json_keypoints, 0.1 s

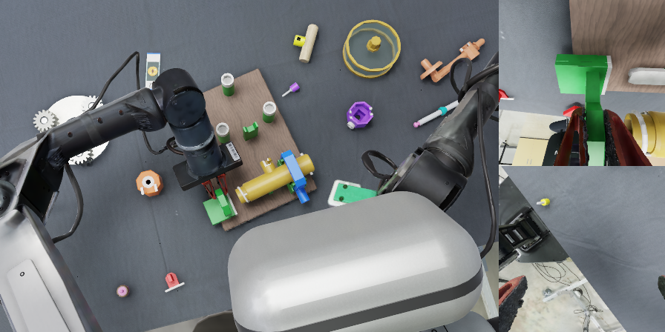R 170 -134 173, -11 9 -99, 80 -58 -14, 91. L 297 95 81, -51 -7 -86, 16 -99 -2, 12. Camera 166 75 1037, 17 -5 -98, -26 -96 0
{"right": {"points": [183.1, -145.2, 291.8, 125.0, -102.1, 181.0, 214.3, -166.8, 165.0]}, "left": {"points": [358.6, 103.3, 183.9, 299.9, 79.3, 80.8, 294.8, 110.8, 81.3]}}

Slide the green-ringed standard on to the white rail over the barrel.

{"left": {"points": [359.6, 103.2, 182.9, 302.1, 71.8, 79.6, 294.5, 118.1, 80.4]}}
